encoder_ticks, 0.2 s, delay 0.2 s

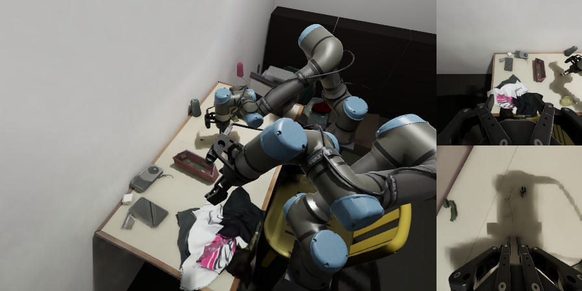R joints -50 -125 -92 -54 91 12, 583 -59 23, 0 0 -100, 47 -88 0, 16. L joints -46 -54 -109 -85 71 39, 378 445 441, 51 0 -86, 1 -100 0, 87. Camera 208 775 1050, 28 -58 -76, -90 -43 0
1484,627,1005,1428,3085,2187,16,1528,1437,808,1082,2859,2497,87

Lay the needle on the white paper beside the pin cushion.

1484,621,1003,1435,3084,2188,16,1528,1437,808,1082,2859,2497,87
